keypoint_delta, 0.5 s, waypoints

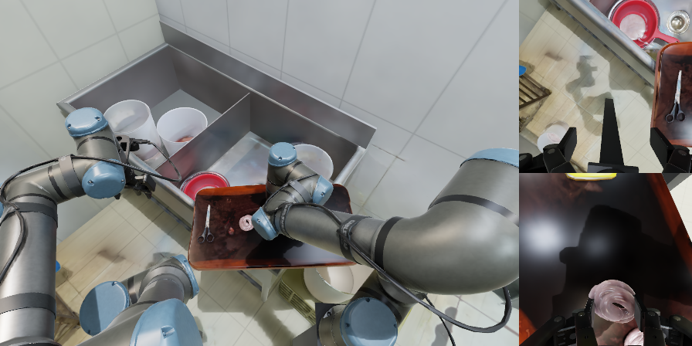R 72 893 425, 1 99 -14, -43 -12 -89, 48. L -362 740 414, 0 100 0, 100 0 4, 88. Camera 939, 1 83 56, 100 -2 0

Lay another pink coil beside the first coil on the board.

R499525499510504521490497476 L500500500
